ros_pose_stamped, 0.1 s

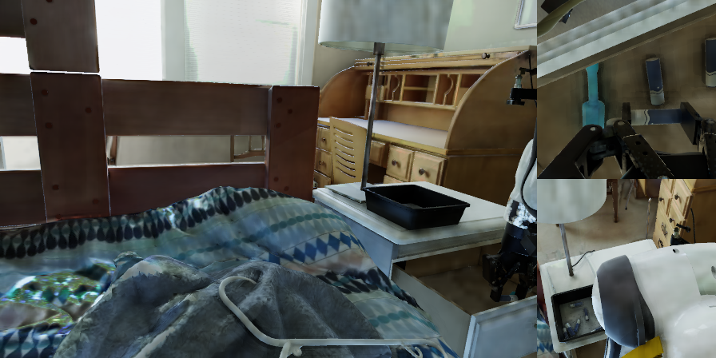R 343 -200 -60, 4 -1 -100, 73 68 2, 50. Camera 280 671 359, 63 -73 -25, -75 -66 4
pose: {position: {x: 0.3434, y: -0.1998, z: -0.0602}, orientation: {x: 0.398, y: 0.917, z: 0.004, w: 0.020}}
gripper: {position: 0.0496}

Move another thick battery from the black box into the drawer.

pose: {position: {x: 0.3550, y: -0.2100, z: -0.0764}, orientation: {x: 0.401, y: 0.915, z: -0.002, w: 0.033}}
gripper: {position: 0.0088}
